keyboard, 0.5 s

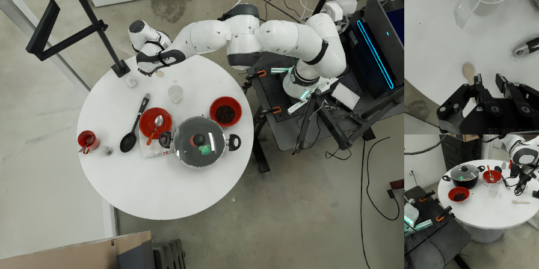R -259 1351 717, 4 100 -9, -71 -4 -70, 35. Camera 1430, 0 96 27, 100 0 0

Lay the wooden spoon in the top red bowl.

> a3 f9 w27 i2 q5 j1 x1
